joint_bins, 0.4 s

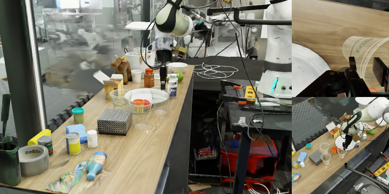R joints 12 22 -4 -132 45 145 -41, 487 128 104, -7 40 -91, -13 91 40, 25. Camera 275 1392 533, 21 -91 -35, -97 -23 0

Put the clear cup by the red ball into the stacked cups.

128 128 128 128 129 127 127 21
